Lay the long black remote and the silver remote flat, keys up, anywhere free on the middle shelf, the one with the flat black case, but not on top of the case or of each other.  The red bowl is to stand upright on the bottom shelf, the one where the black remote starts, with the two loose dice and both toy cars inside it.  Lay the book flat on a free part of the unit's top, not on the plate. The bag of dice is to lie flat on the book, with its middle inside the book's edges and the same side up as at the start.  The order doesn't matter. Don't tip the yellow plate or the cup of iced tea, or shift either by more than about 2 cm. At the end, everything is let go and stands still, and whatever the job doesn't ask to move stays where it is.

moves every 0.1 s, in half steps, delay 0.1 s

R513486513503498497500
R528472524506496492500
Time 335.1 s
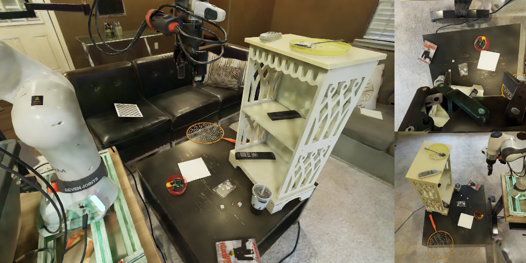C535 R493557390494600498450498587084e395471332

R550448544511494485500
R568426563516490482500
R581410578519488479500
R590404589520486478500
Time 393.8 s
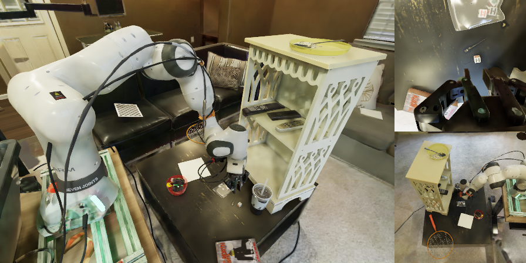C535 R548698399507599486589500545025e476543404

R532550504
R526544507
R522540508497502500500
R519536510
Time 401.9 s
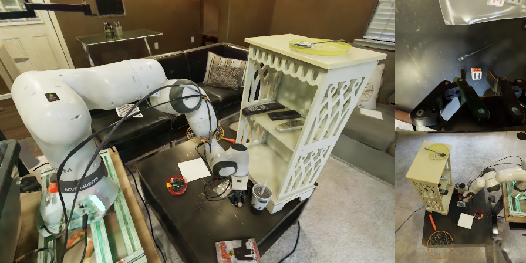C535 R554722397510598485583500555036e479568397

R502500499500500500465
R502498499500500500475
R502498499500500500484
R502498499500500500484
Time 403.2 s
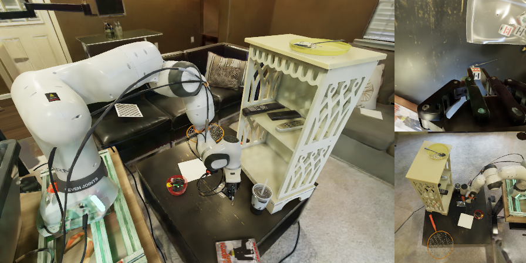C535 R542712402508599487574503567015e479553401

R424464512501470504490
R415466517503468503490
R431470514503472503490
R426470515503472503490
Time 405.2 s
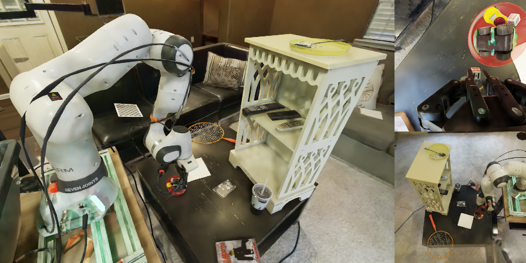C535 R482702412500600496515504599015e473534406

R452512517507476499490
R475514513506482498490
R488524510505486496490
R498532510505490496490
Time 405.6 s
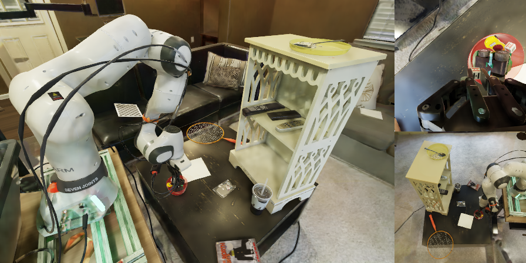C535 R473702413498600498504502600015e471534407

R501536510505492496490
R503536513505492496490
R507538515505494496490
R511538517503496495490
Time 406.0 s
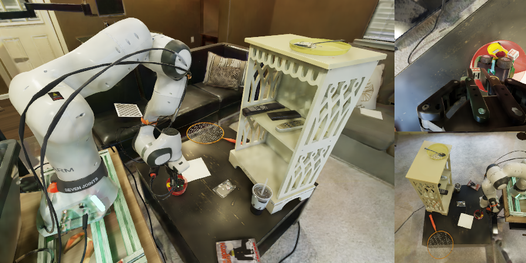C535 R470704413498600498501502600015e471537408

R514538517503498495490
R516538516503498495490
R516532516503498495490
R517526514503498495490
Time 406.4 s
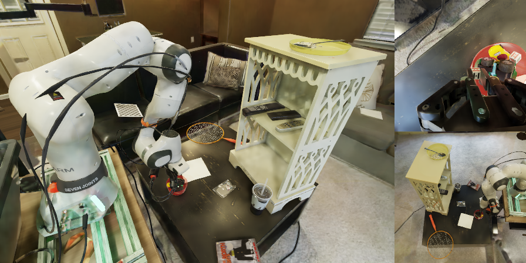C535 R470707413497600498500502600015e471539408

R517522514503498495490
R517518514503498495490
R516518513503498495490
R516516513503498495490
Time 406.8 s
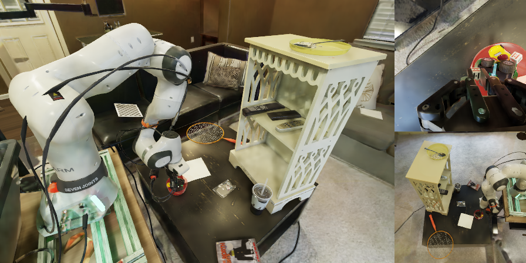C535 R470708413498600498500502600015e471541408

R513516510503498495490
R509512505
R507508502
R503504500
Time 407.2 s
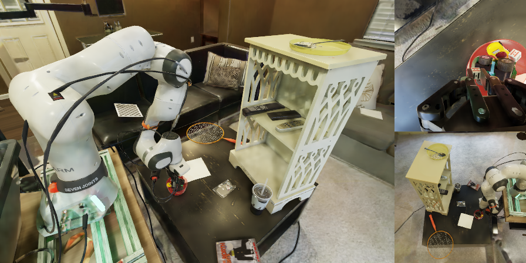C535 R471710415500600500499500600015e471543408

hold
R502496499
R502494499
R502496496
R502496496
R502496496
R500496497
R500496497
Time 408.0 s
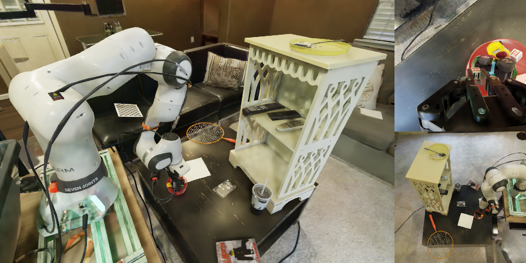C535 R472710415500600500499500600015e471544408

R500496497
R499496498
R499496498
R499496498
R499496498
R500496500
R500496500
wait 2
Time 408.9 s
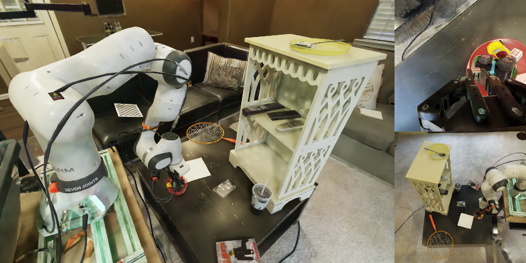C535 R472710415500600500499500600015e471543409

hold
hold
hold
R500500500498500501514
R500500500498500501511
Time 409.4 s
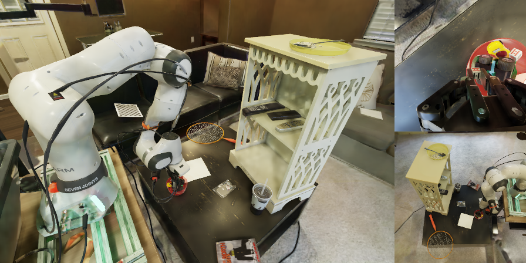C535 R472710415500600500499500600015e471543409

R500500500498500501511
R497500500
R497498500
hold
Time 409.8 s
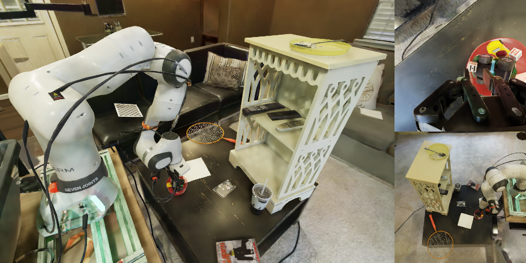C535 R472710415500600500499500600026e471543409

R499480498
R500464500
R500448503
R498440504
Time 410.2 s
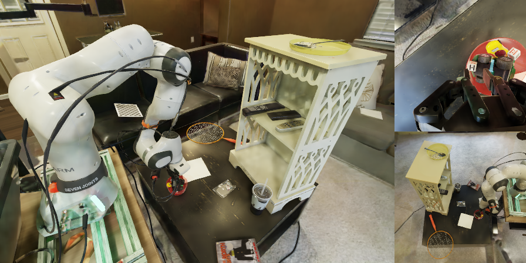C535 R472707415500600500499500600026e471541409

R498442523493500501500
R496448539488500502500
R496454566483500501500
R495460585479502500500
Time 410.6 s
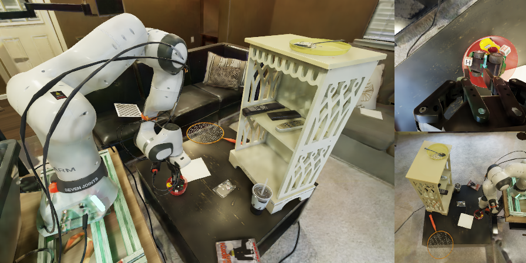C535 R472700418499600496499504600026e466532411

R499478595477504498500
R500494591479504497500
R504508570485504497500
R510524549487504497500
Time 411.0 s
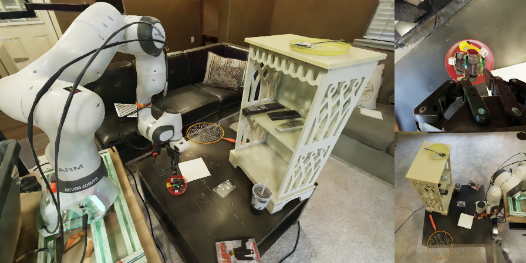C535 R470694431498599485499515599026e448525419

R517536533489504496500
R522542523489504496500
R521544519492504496500
R517546514495502497500
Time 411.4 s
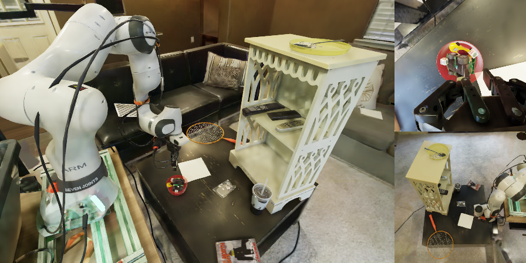C535 R470695437498598480499520598026e441526422

R515546511495502497500
R515546508495502497500
R515544508495502497500
R515544508496502495500
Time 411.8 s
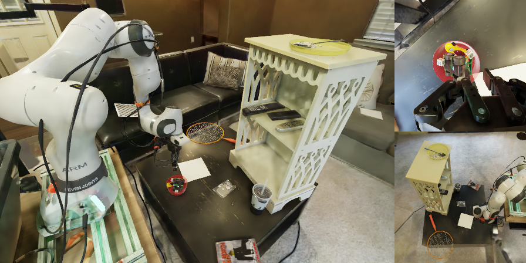C535 R470698439498597477500523597026e439530424

R515540508
R515536503
R516530500
R514528498
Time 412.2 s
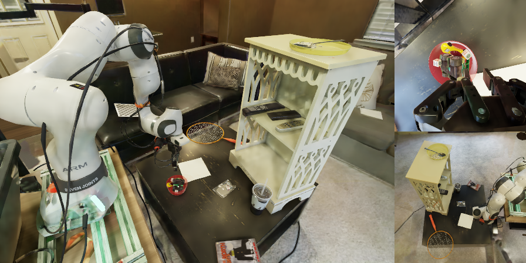C535 R470700441498597477500523597026e438532424

R513524497
R513524497
R512522495
R507518496
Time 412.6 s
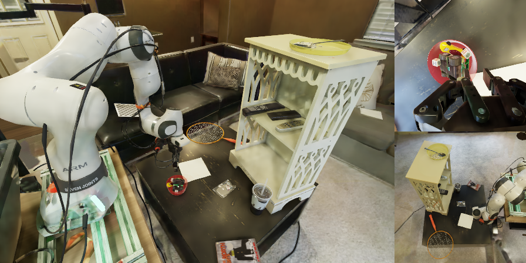C535 R471701440499597476501524597026e438534425

R504510499
hold
R501498502
R501494502
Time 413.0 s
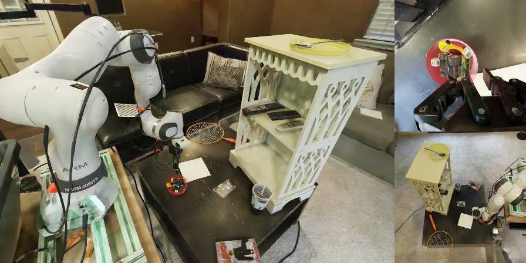C535 R472704440500597476501524597026e438536425

R500494500
R500494500
R499494498
R499494498
R499494498
R499494498
R499494498
R499496498
R499496498
